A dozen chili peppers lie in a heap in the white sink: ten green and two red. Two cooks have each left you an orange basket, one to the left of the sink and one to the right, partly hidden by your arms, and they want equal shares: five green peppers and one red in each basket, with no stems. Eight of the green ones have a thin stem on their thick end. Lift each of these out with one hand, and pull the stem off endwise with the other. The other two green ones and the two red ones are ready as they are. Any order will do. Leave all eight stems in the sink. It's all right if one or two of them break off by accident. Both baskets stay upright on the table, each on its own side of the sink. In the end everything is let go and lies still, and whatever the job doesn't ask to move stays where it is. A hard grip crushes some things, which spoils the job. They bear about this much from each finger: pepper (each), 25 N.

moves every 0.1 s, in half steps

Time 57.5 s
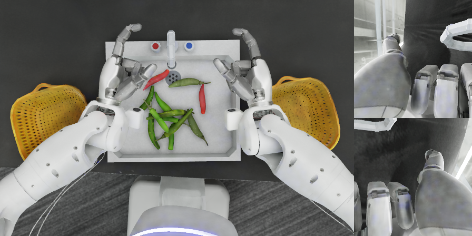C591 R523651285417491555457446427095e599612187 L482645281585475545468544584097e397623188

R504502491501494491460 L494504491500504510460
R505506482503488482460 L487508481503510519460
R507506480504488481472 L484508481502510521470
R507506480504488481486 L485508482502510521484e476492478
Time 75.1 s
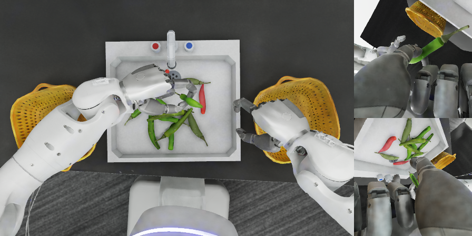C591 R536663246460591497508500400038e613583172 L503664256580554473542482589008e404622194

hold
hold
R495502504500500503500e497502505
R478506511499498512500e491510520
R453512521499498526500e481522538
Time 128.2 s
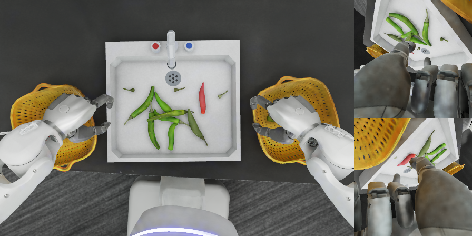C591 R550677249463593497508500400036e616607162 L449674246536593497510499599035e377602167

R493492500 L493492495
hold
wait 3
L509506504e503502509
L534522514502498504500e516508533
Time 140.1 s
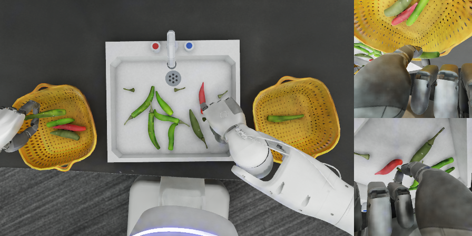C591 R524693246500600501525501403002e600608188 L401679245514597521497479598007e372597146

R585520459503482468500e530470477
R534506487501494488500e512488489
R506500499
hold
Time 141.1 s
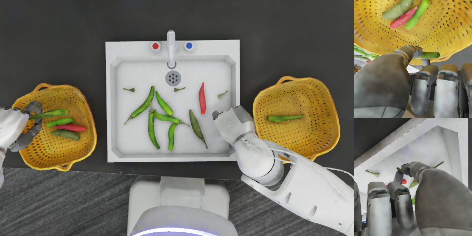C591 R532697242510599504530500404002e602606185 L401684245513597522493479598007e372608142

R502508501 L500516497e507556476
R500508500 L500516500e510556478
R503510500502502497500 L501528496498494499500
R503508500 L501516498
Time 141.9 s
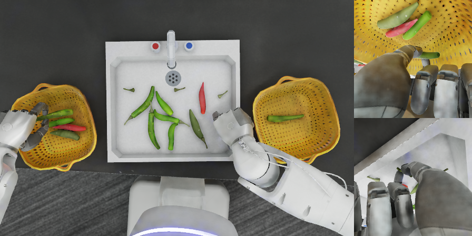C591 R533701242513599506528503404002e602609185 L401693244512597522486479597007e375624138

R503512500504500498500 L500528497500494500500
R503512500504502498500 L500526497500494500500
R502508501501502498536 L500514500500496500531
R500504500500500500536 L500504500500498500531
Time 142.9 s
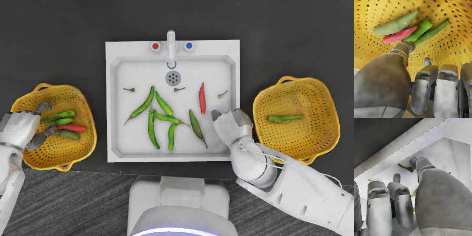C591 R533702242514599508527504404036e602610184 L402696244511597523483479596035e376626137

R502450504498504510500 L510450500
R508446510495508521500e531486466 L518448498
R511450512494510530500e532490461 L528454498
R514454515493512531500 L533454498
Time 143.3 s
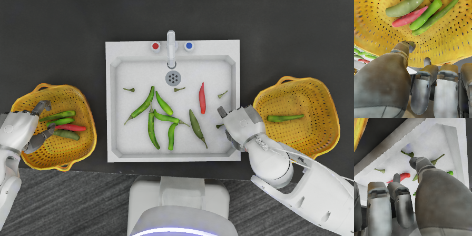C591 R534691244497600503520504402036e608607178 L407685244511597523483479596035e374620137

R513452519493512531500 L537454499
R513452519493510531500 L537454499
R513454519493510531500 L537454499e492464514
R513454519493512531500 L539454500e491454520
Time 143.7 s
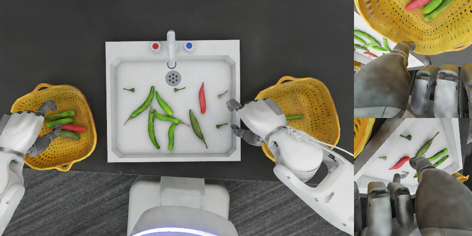C591 R537681248473596499512502401036e612604173 L415675244511597523483479596035e373615139

R515454518492512529500 L539454500
R509474511496506517500 L522474500
R502494504 L503494500e498486506
Le498488503
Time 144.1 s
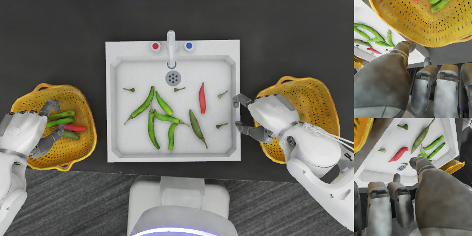C591 R538677249463593498508500400036e613603170 L419671244511597523483479596035e372611141

hold
hold
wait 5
L496502502e499492504
L483504503498502506500e499480509
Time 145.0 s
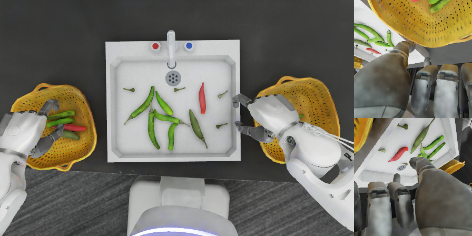C591 R538677249463593498508500400036e613603170 L418671244510597523484479596035e372609142

L467504506495508514500e497464515
L458504512495512521500e499450526
L459504517494516525500e501438540
L470508523491524528500e509432557
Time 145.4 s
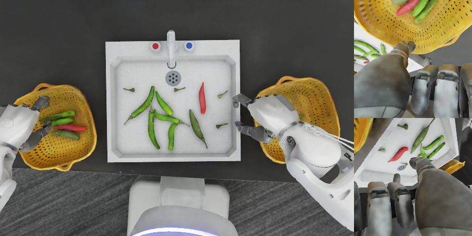C591 R538677249463593498508500400036e613603170 L409672247497598518497482598035e373598149

L484498537492530529500e517432573
L517506541489538526500e527442590
L553514547487544522500e542456605
L592528547486550517500e555474617
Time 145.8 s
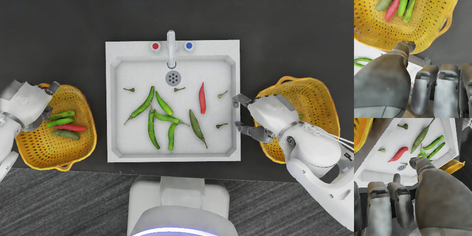C591 R538677249463593498508500400036e613603170 L415673257483598513528492596035e380588168

L628544536485554511500e567498620
L664556520482556505500e577520617
L689568498480556498500e587542610
L703574471478556490500e594558595
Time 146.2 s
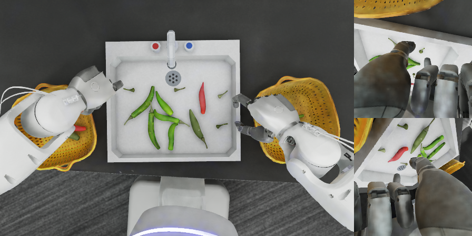C591 R538677249463593498508500400036e613603170 L452685261487599507565503576035e396593192

L709568448477552484500e596570579
L705560431477546481500e594576561
L688550419478540480500e588576542
L663536416479534481500e578568528
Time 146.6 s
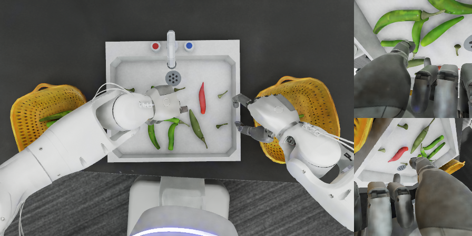C591 R538677249463593498508500400036e613603170 L493697247501600492586503551035e415607204

L630522425481526482500e565556516
L594512442486518485500e546542508
L553506466493510493500e525524503
L518502488e509508501
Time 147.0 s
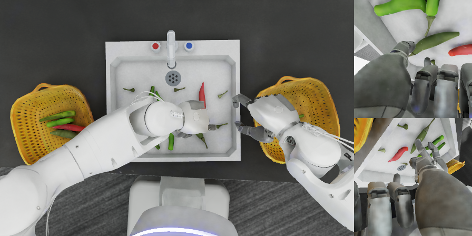C591 R538677249463593498508500400036e613603170 L511699237508598484591499541035e424615206

hold
hold
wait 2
L498512499
L498522499
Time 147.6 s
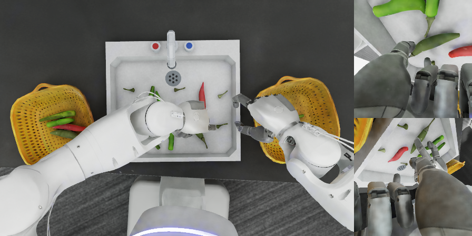C591 R538677249463593498508500400036e613603170 L510701237508598484591499541035e425616206

L501524498501502498500
L501524498
L501520498
L500514500
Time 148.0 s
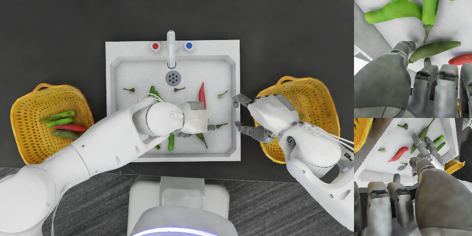C591 R538677249463593498508500400036e613603170 L510705237509598484592499540036e426619206

L500508500500502500480
L500504500500502500480e509492504
L501502498498500499494e507490505
hold
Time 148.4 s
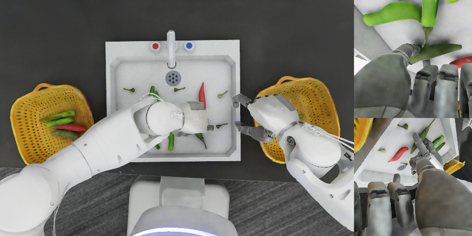C591 R538677249463593498508500400036e613603170 L510706236509598483592499539017e427618206

L498482503500498500500
L497464505500496500500
L486460512499482502500
L480464518497470500500
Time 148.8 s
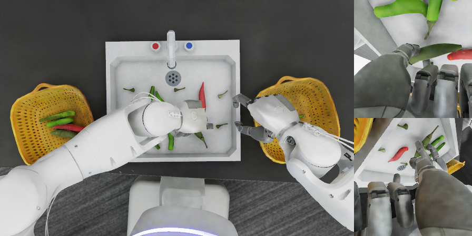C591 R538677249463593498508500400036e613603170 L509699238510598483588500547017e423614206

L474468523497466500500
L471472524496464502500
L468474524496466502500
L468474524497466500500
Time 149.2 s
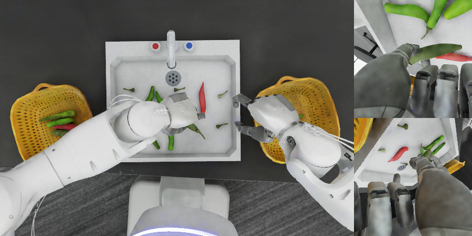C591 R538677249463593498508500400036e613603170 L503693242513598483573502568017e414612203

L470474525497466500500
L468474524496466502500
L468474524496466502500
L470476525496466502500
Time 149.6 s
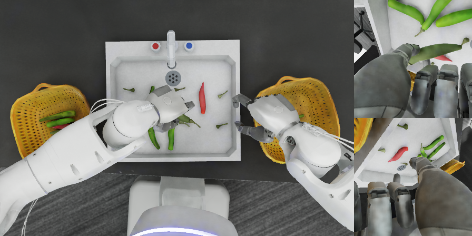C591 R538677249463593498508500400036e613603170 L497688247516597484553505585017e408611200

L470476525498466503500
L468474524499466502500
L468474524497466500500
L468476524496466502500
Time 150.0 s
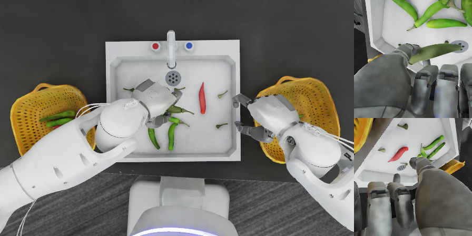C591 R538677249463593498508500400036e613603170 L490682252518597487529507595017e403610197

L482488515497480500500
L495496504
hold
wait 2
R488498504502500501500e495500507
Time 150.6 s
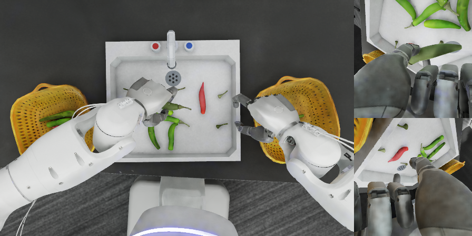C591 R538677250463593498508501400036e613603172 L489681253519597487524508597017e402610197

R455498512505504506500e486502527
R416496519510508510500e470502550
R391492519512510511500e456498567
R386492516509512511500e446492574
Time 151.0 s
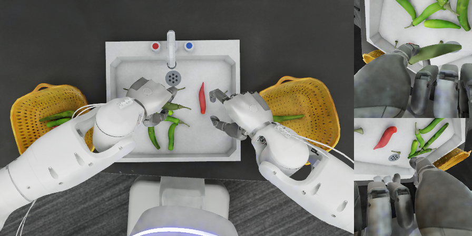C591 R519676253456590507500508400036e606602182 L489681253519597487524508597017e402610197

R397496508509514509500e440486572
R415500499507514505500e441482564
R441500498503512502500e450482548
R467500499502506501500e469486527
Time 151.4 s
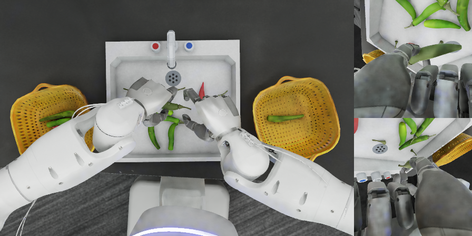C591 R504675254454588515491512401036e595599193 L489681253519597487524508597017e402610197

R488500499e488494511
hold
hold
hold
hold
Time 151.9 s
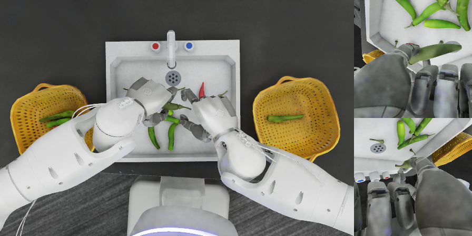C591 R503675253454588515491512401036e594599195 L489681253519597487524508597017e402610197

R503504502500502500477
R504508501500502500477
R503510500500500500493
R503510500
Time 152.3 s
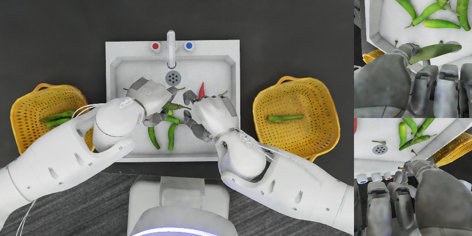C591 R504677254454588515489512401013e594599195 L489681253519597487524508597017e402610197

R503508500e493490507
R502504501501500498492e493488507
R499498502501500498492
hold
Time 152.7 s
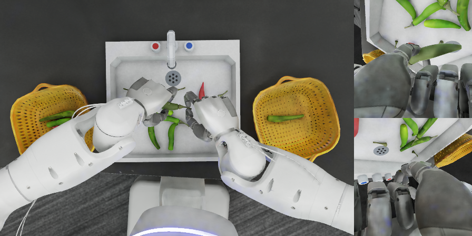C591 R504678254455588516489512401002e593598195 L489681253519597487524508597017e402610197

R500500500500500500506
R500500500500500500505
hold
R500500500500500500505
R500500500500500500505
R501500498
R504500498
R506498499
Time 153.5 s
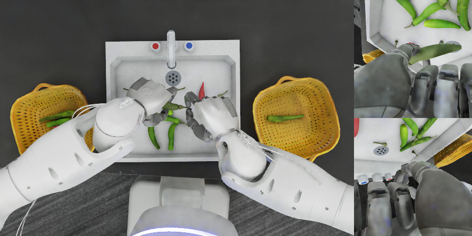C591 R504678254454588516489512401002e593598195 L489681253519597487524508597017e402610197

R508498499
R508500499 L497502500
R507500497e497482505 L494502501
R507498497e494478505 L494502501
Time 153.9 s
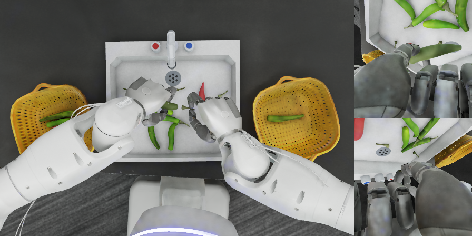C591 R506678253455588516489512401002e594596195 L488681253519597487524508597017e402610196

R503496500 L494502501
R506498499 L494500501
R507498497 L494500501
R504500498 L496500499
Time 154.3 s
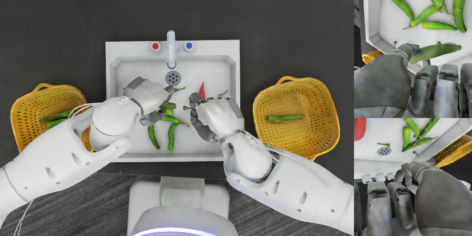C591 R507677253455588516489512401002e594595195 L487681253519597487524508597017e401609196

L498500499
Re495492504
Re495492504
hold
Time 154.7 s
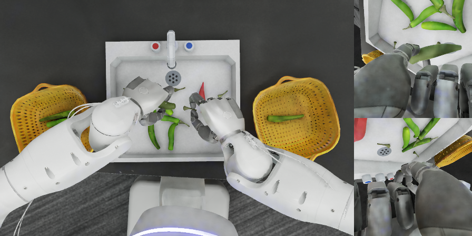C591 R507677253455588516489512401002e593594195 L487681253519597487524508597017e401609196

hold
hold
hold
hold
hold
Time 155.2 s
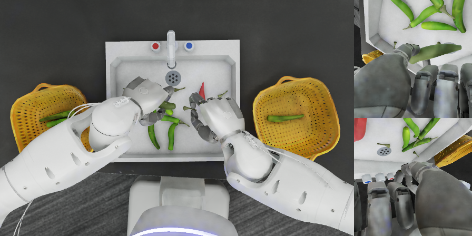C591 R507677253455588516489512401002e593594195 L487681253519597487524508597017e401609196

hold
L489502502500502503500e497496498
L460502509503504507500e484484491
L418502513503506509500e469468481
L380500514504506512500e457456467
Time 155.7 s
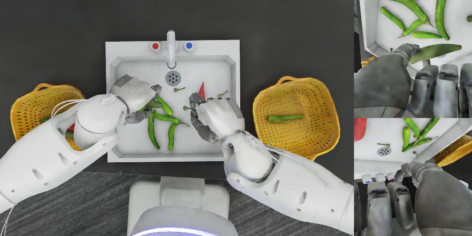C591 R507677253455588516489512401002e593594195 L474682255513598488528508596017e396604193

L351496508501506516500e449450455
L333492495500506514500e444450441
L325492475494504513500e442456430
L327492455490502508500e444464419
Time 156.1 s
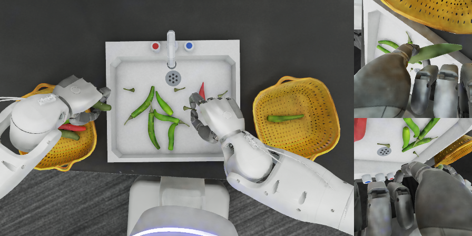C591 R507677253455588516489512401002e593594195 L438681251502599484531514594017e385595180

L339496434484502501500e449476416
L364500419482502497500e456490416
L395504412483500493500e465502422
L426508414482500487500e473510430
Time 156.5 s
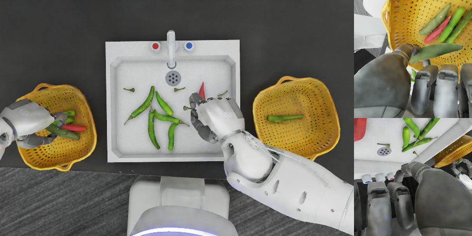C591 R507677253455588516489512401002e593594195 L411682233505596471533526591017e376593163

L451510424485502487500e481516443
L470508442488502489500e488514458
L486504468493500493500e494510477
L495502489e497504491
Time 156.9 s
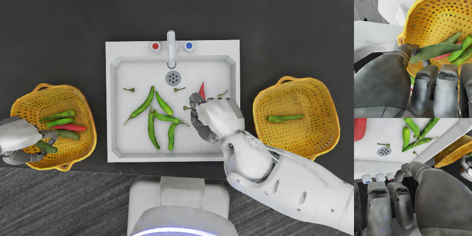C591 R507677253455588516489512401002e593594195 L406683223511593464536530588017e373595155

hold
hold
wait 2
R501502496501494498500e504502498
R503512485503482492500e509506494
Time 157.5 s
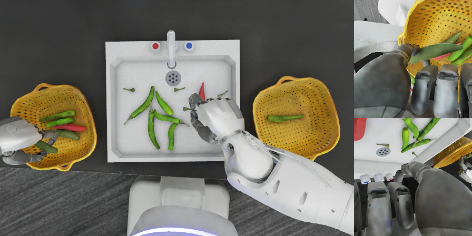C591 R507678252455588514494513401002e594594195 L406683223511593464536530588017e373595155

R509526472503468482500e515510489
R520538460501456474500e520514482
R536548452499452470500e525514478
R552554451497454469500e523514477
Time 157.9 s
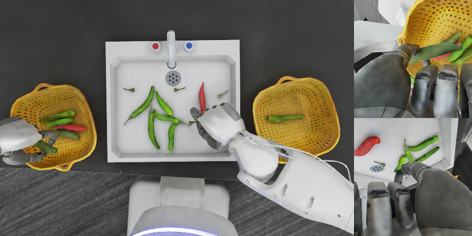C591 R512686243471596502529511405002e598597191 L406683223511592464536530588017e373595155

R558550455495462469500e521512480
R554542465495472472500e517510483
R537526479495484482500e510506490
R515510493497494493500e503502495
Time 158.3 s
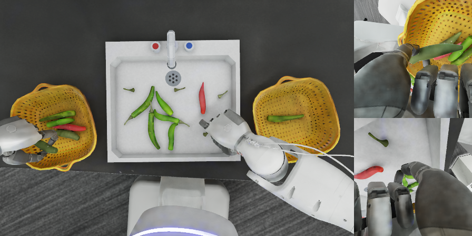C591 R521694236487599495546501411002e601599188 L406683223511593464536530588017e373595155

hold
hold
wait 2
R501508498 L500512500
R501514498 L500524500
